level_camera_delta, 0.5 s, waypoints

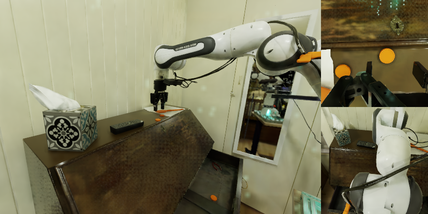R 1 178 742, 1 100 -1, -59 0 -81, 66. Camera 634, 1 22 98, 100 -6 0

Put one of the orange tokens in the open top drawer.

R499556503501501501490
